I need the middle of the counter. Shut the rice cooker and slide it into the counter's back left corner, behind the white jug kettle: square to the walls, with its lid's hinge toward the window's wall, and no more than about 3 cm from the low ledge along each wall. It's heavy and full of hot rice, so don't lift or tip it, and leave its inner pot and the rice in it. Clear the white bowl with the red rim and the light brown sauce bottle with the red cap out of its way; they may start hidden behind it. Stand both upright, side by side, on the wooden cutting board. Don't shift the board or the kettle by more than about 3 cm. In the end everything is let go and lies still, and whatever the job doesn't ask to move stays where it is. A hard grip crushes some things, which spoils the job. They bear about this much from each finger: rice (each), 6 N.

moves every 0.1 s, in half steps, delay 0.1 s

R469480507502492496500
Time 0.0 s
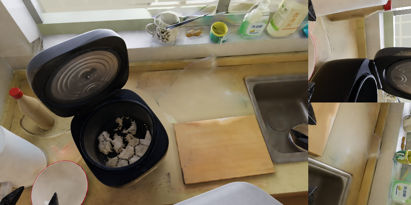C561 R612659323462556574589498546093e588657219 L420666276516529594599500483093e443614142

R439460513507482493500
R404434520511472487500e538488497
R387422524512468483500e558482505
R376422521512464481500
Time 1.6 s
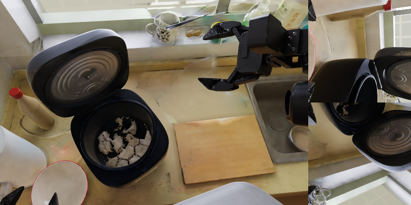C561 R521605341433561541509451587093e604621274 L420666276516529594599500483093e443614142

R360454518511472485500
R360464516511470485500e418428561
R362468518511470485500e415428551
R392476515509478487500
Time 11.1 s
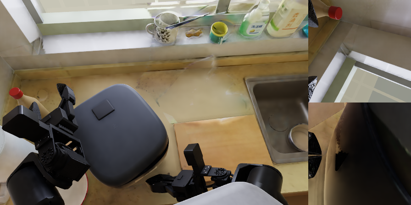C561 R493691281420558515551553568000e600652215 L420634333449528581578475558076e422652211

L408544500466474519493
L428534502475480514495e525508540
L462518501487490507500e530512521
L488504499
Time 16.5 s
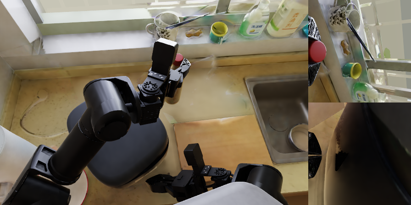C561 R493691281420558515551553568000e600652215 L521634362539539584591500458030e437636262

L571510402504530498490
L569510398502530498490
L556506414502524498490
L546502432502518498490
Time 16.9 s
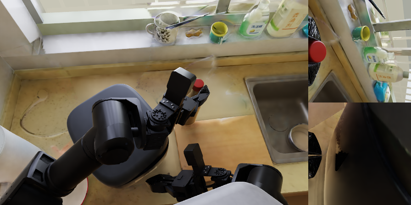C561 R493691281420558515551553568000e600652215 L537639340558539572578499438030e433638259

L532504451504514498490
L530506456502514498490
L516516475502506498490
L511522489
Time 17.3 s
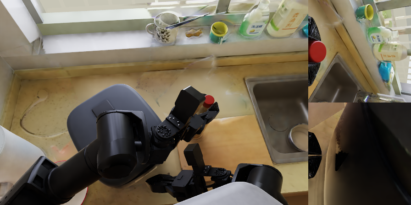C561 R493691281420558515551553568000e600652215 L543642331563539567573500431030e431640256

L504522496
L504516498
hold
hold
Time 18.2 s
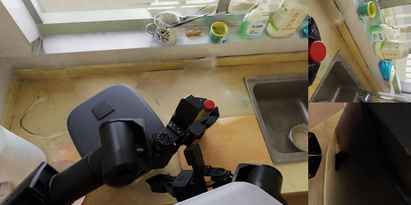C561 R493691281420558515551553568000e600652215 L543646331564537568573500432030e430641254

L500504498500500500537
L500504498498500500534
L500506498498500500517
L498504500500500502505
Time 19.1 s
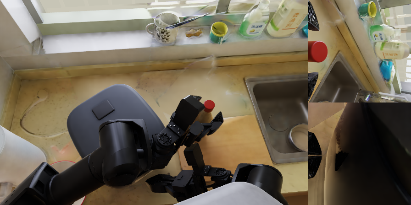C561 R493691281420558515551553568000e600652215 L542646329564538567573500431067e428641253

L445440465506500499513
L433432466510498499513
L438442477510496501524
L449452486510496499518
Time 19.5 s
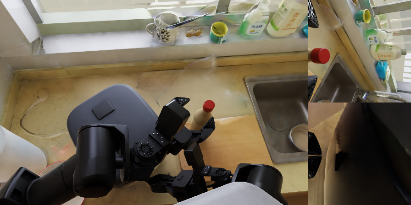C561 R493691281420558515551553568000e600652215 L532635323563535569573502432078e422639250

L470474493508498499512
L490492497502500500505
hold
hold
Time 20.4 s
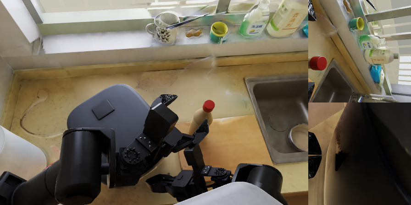C561 R493691281420558515551553568000e600652215 L527630322562531572574505433093e417638248

L482450547513492487500e507510493
L473436558515490483500e509514489
L460424565520490482500e511516487
L446416572524488482500e513518483
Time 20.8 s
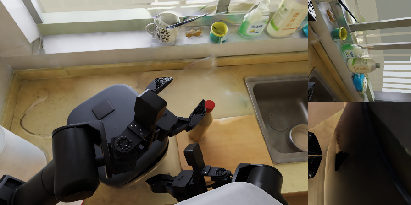C561 R493691281420558515551553568000e600652215 L522616334561514578578505438093e419641246

L427412574525484484500e516520481
L411410573527482486500e516520479
L394414567529482490500e516522475
L378422560529480494500e517524471
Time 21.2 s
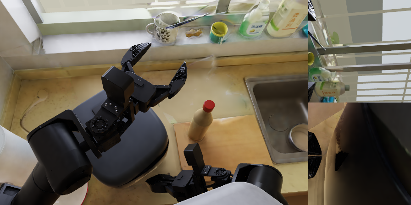C561 R493691281420558515551553568000e600652215 L504597349552492585585510449093e422645242

L367434553528478498500e517522469
L360450542528476506500e515522467
L355470532523474512500e515522465
L356486520517474517500e517522463
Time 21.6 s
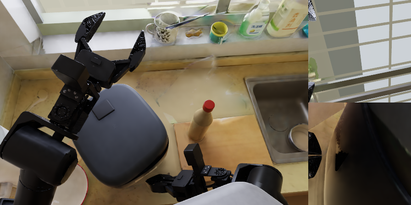C561 R493691281420558515551553568000e600652215 L477585358538476589591523467093e425649236

L356504512512474521500e517520463
L361518504508476523500e515518463
L369538501500476526500e515516463
L378548496496476528500e513514467
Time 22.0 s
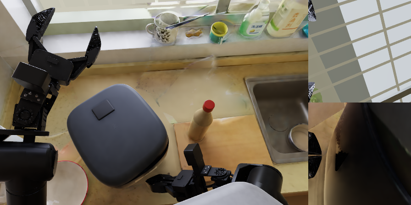C561 R493691281420558515551553568000e600652215 L452587359528475593590540483093e428652229

L391552489494480526500e513512467
L401556487490482523500e513510469
L415554487488484519500e510508475
L433546486489488515500e508506479
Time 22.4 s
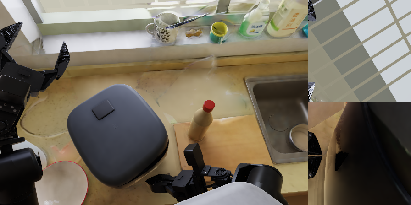C561 R493691281420558515551553568000e600652215 L431597357519485597583556493093e430655224

L451538488491490511500e505504484
L471522491496494506500e505504488
L490510495e503502494
L498504500
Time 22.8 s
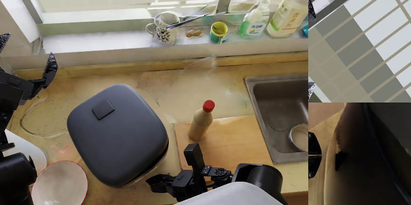C561 R493691281420558515551553568000e600652215 L422603356514491599579561495093e431655221

hold
hold
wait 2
R497500508
R497498516
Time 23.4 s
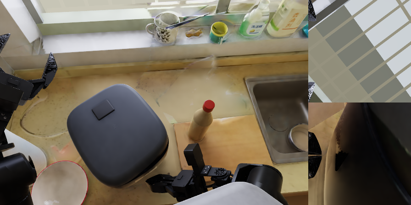C561 R493691281420558515551553568000e600652216 L422603356514491599579561495093e431655221

R496494522
R496492524
R496488524502502502500
R496484520504502502500
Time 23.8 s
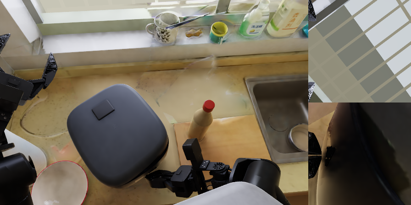C561 R492690284420558515551553568000e598653219 L422604356514491599579561494093e431655221

R494478522506504503500
R494476528506504504500
R493472532507504507500
R491470537509506507500
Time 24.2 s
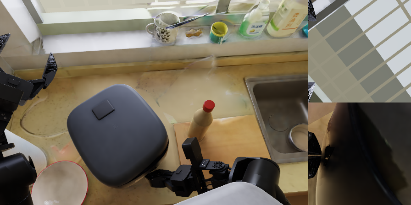C561 R492690284420558515551553568000e598653219 L422604356514491599579561494093e431655221

R486470541510506505500
R482472545510506505500
R475466558509508507500e476510526
R468462566511508507500e469512533
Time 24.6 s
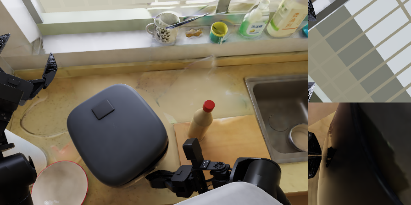C561 R492690284420558514551553568000e598653219 L422604356514491599579561494093e431655221

R471462556510506505500
R454448588513510507500e458516551
R465460559509504509500
R476468542507502509500
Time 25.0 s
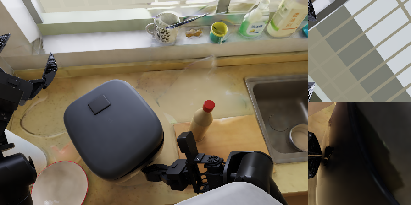C561 R489690289421559516553552567000e593655223 L422604356514491599579561494093e431655221

R465458553509504509500e485502539
R472462548509504507500e489500533
R476464540507504507500
R477468538507504509500
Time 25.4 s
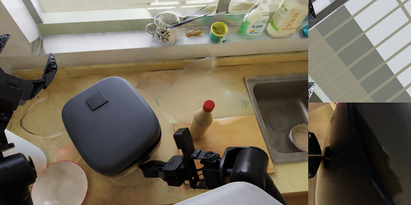C561 R486689292421559516552552568000e592655227 L422604356514491599579561494093e431655221

R473468538507504509500
R474468540507504507500
R474464542507504507500e495498532
R467460553507504507500e488498541
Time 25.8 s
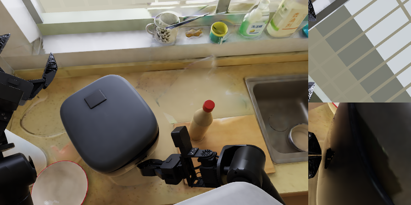C561 R484688293420558515552553568000e590655229 L422604356514491599579561494093e431655221

R469460556509506507500e485498537
R469464552509506507500
R451446582513508509500e473498556
R463458555509504509500e492494547
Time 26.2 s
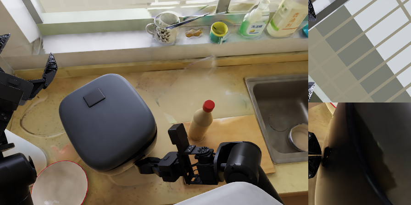C561 R482688295420559515552552568000e589655232 L422604356514491599579561494093e431655221

R464452563509508509500e494492548
R473462554507508507500
R478466546505510508500
R476466540503510510500
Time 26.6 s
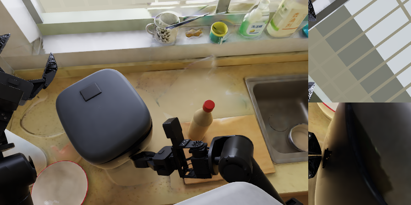C561 R479687299421558517553552567000e587655236 L422604356514491599579561494093e431655221

R478466544503510510500
R480466546505512510500e495498516
R480468548505512508500e499496516
R475460558507516511500e494496520
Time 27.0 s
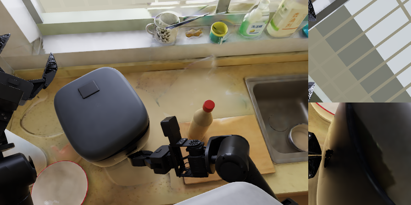C561 R476687300420557517553555564000e585655237 L422604356514491599579561494093e431655221

R475458562507516511500e488498521
R472458564505516510500e484498525
R473466556503514508500
R473458560503516510500e482498521
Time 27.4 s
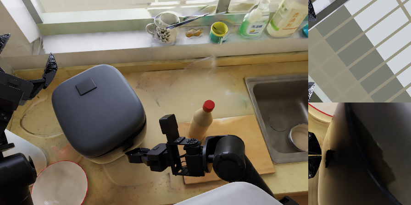C561 R474686304420556521556557561000e584655238 L422604356514491599579561494093e431655221

R471456562503518510500e486496525
R473462560503516508500
R476464548503514508500
R472468546503514510500
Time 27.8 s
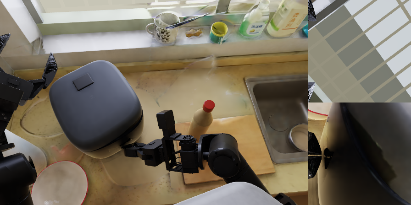C561 R471685308421556525559558556000e582655240 L422604356514491599579561494093e431655221

R476468544503512510500e498496518
R478470544503512510500e502494522
R476474546503512508500
R475468552503516510500e488496517
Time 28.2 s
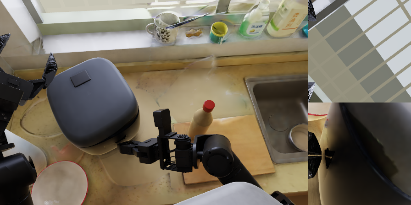C561 R467685311421554528560561552000e580655241 L422604356514491599579561494093e431655221

R475472552501516510500e494494522
R463460579501526514500e485492531
R471462562503518508500e485492529
R471470558503514506500
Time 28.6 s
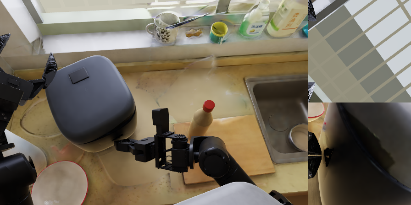C561 R462684315421552533562564545000e579655242 L422604356514491599579561494093e431655221

R480472544503512508500
R478468550503514510500e488494519
R478472548501516508500e492492525
R463460579501524514500e477490534
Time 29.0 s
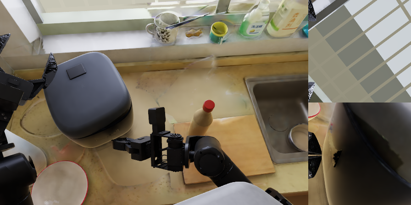C561 R461684317422552535562566542000e577655244 L422604356514491599579561494093e431655221

R470470550501514508500
R486470543503512506500
R484470543503512508500
R477466556503516510500e490490527
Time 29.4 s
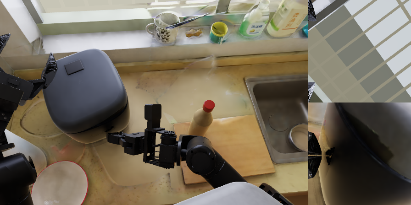C561 R457683319422551537563568539000e576654246 L422604356514491599579561494093e431655221

R477462560503518510500e491488533
R477460562503516508500e485488533
R500500500500500500500
R500500500500500500500
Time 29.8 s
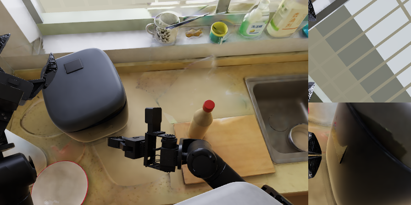C561 R458684317422552536563568538000e577654245 L422604356514491599579561494093e431655221

R503502484
R505508488
R500502496
hold
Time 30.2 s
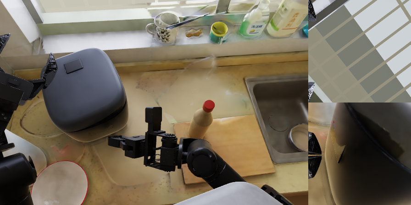C561 R458684316422552535562568538000e576654245 L422604356514491599579561494093e431655221

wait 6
R496506504
R491508509500502502500
R489506515
R489500515502504502500e502494518
R490500517e506492521
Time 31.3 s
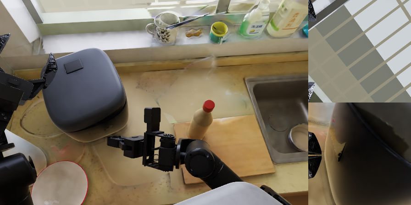C561 R456685318422550537562569537000e576654246 L422604356514491599579561494093e431655221

R493508511500502500500
R491504515500504502500
R487502515
R489502515502504502500e502492520
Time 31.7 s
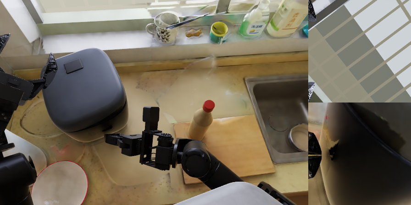C561 R454687320422550538562570536000e576653248 L422604356514491599579561494093e431655221

R491502515e506490523
R491490513502500504500
R490474517501500506500
R492468521504504504500
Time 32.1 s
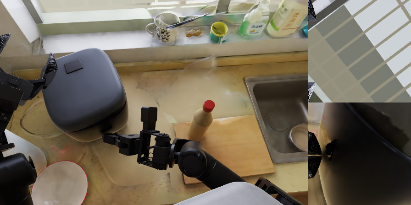C561 R453688321422549538561571535000e576652250 L422604356514491599579561494093e431655221

R490466525506508504500
R491468531506510504500e498492518
R495470536506510504500e502490522
R499472540508508503500
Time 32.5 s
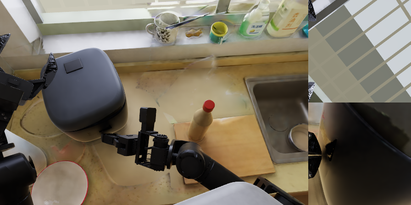C561 R452688321423550540563570534000e576652251 L422604356514491599579561494093e431655221

R498472544506510504500
R498468546505510506500
R500466548505510506500e498490522
R497460562505514506500e493486530
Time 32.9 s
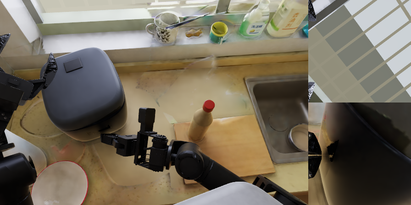C561 R451687321423549540562571533000e576652252 L422604356514491599579561494093e431655221

R499462562508512505500e494488528
R499468556506510504500
R499456586509518507500e487484535
R497462558508512505500e497484534
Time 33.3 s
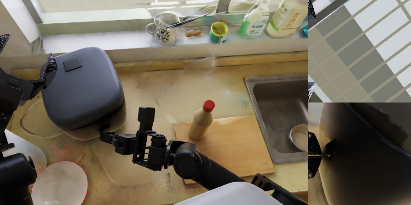C561 R450688323424549542563572530000e575651253 L422604356514491599579561494093e431655221

R500466544508508505500
R496466542505508506500
R498466544505508506500
R498468546505508506500
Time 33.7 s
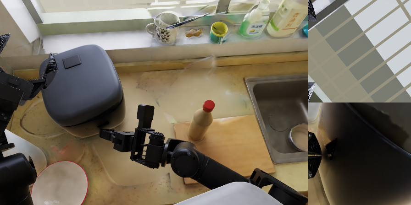C561 R450688325424549543563572529000e575650256 L422604356514491599579561494093e431655221

R500468548505510506500
R500468548505510506500e498486524
R504468545506510504500e502486524
R507468541508508503500
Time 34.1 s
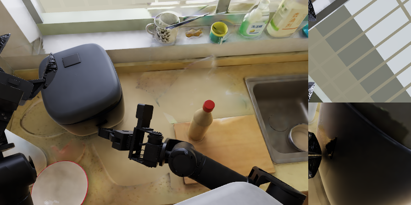C561 R448688326424549544563573527000e574649257 L422604356514491599579561494093e431655221

R507468541506508504500
R507468541506506504500
R500500500500500500500
hold
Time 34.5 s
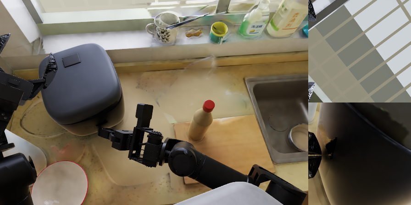C561 R448688326424549544563573527000e574649258 L422604356514491599579561494093e431655221

R500496504
R500496504
R500496504
R502496504
R502496504
R500498504
R500498504
R500498504
R500498504
R500498504
R514490481494498497514
R528482458490496495508
R528480426483490488513
R522484406475486484508
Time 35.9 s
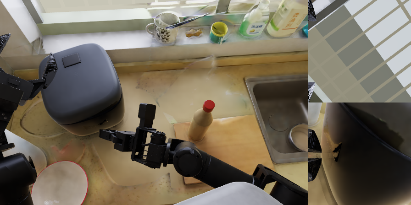C561 R453685319426556538566571523009e578648258 L422604356514491599579561494093e431655221

R507476396469482481520
R501480392464480479516
R494472385462478479526
R492474379460478476519
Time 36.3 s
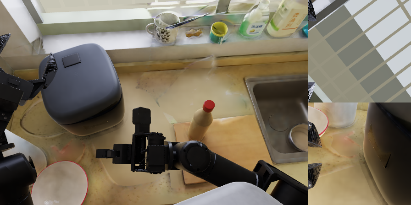C561 R455681296433574512575565514031e576647260 L422604356514491599579561494093e431655221

R492478401469480481519
R492486427479484486511
R499498464489492491507e494486522
R497500488e504488518
